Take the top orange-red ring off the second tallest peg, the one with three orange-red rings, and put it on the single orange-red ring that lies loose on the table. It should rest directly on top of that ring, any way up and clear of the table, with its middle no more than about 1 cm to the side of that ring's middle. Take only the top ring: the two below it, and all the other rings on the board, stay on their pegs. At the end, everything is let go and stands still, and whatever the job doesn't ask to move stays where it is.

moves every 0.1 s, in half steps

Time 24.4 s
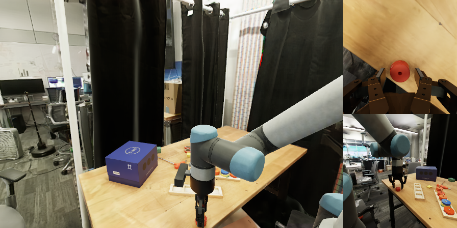C515 R519618365500600500526500597051

R498476500
R498448500500500500533
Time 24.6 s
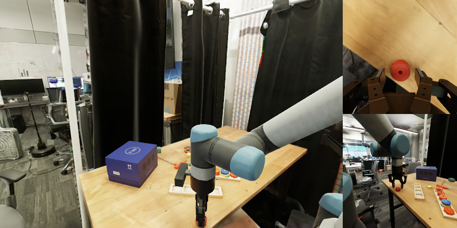C515 R520618365500600499526500597052

R498422502500500500533
R498402502502500500533
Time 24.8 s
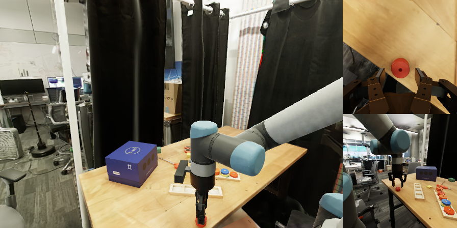C515 R520613365500600499526501597058

R498388502502500500533
R498398502502500500521
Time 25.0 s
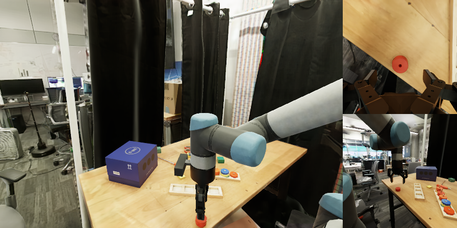C515 R520607365500600499526500597082

R498412500502500500506
R498438500
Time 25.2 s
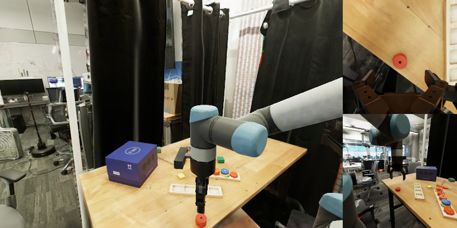C515 R520602365501600500526500597085

R496460500
R496476500
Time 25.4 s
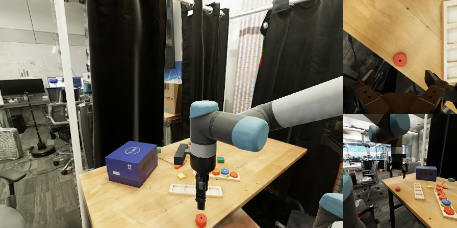C515 R520599365501600500526500597085

R496486500
R496492500
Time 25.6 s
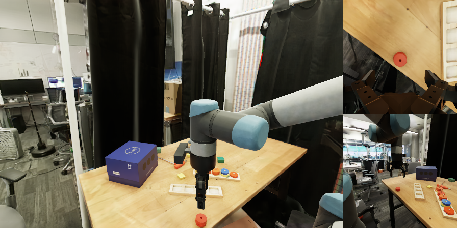C515 R520599365501600500526500597085

R498494502
R498496502
